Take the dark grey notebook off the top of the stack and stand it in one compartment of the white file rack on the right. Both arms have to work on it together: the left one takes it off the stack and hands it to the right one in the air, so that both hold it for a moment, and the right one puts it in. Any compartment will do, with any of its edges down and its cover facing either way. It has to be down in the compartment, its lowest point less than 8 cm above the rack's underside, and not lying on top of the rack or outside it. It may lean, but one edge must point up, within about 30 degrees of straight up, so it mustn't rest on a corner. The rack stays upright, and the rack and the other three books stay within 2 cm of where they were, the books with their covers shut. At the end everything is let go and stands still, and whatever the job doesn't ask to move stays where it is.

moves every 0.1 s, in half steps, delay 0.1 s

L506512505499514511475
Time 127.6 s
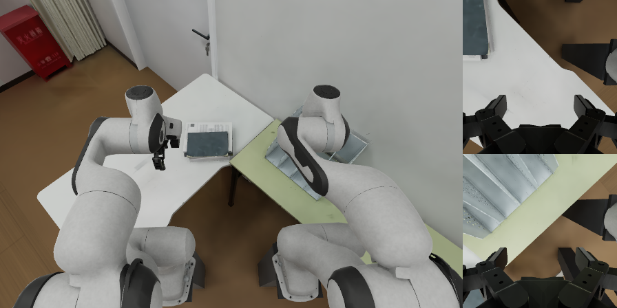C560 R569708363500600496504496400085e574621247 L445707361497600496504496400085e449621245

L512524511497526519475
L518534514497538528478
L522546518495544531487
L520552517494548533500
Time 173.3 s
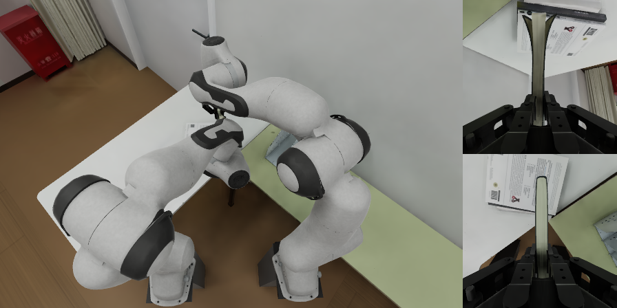C560 R495708412502600494598499518011e556621315 L499722394484556581402500480018e455613275

L501504498500500500527
R500492496 L499506497500500500518
R498486495 L497508496499500502510
R498484495 L497508496
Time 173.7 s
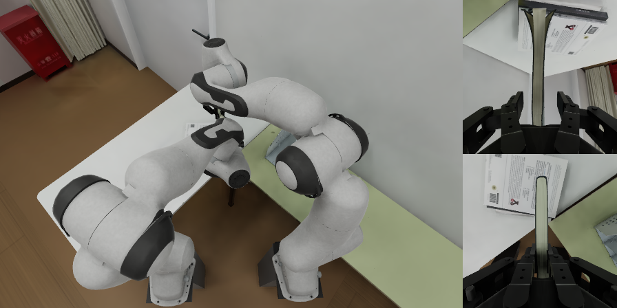C560 R495710412502600494598499518011e556621316 L500722394484556581402501480045e455613275

R499486493 L497508496
R500490491 L497508496
R503494490 L499506497
R503496490 L499506497
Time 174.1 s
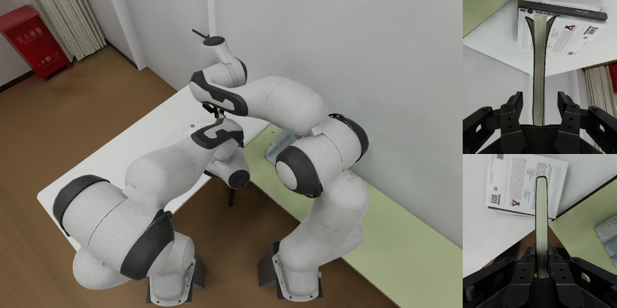C560 R494709412502600494598499518011e556621316 L499722394483556581402500480045e455613275

R504498493 L501504498
R502500496
hold
R513500497504506500490 L507482477
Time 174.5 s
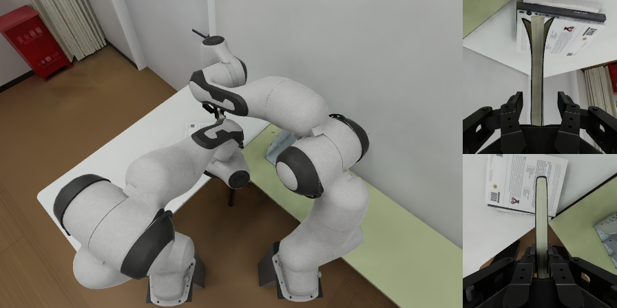C560 R495708412502600494598499518011e556621316 L499723394483556581402500480045e455613275

R524500497507514499490 L510466454
R550504481515528497490 L494456441
R571508467521542495490 L472446436
R562510467520536497490 L465452450
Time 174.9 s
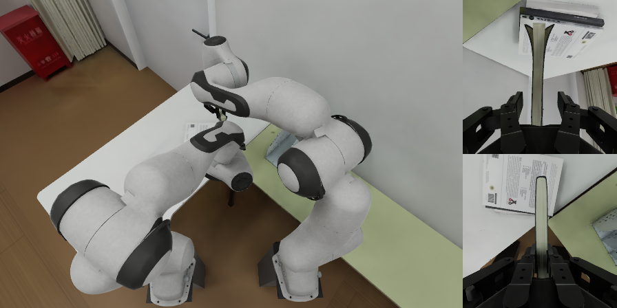C560 R497708411503600495599497513011e557620313 L501721389483557580402500479045e454613271

R568512454522540496490 L443464466
R550510465519530498490 L456478480
R535510475513520500490 L468486488
R521510486509512500490 L484490492
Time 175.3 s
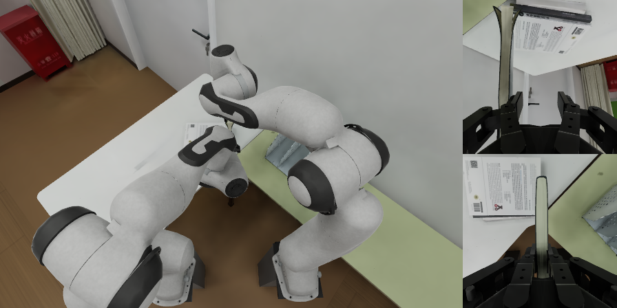C560 R506708405506600502600494497011e561616305 L494717385481555581403499478045e451615260

R512508499508510502490 L496492494497506496500
R506508505508508502490 L500494496497506496500
R505508507508508502490 L500494496496506498500
R504506505506506501490 L497492496
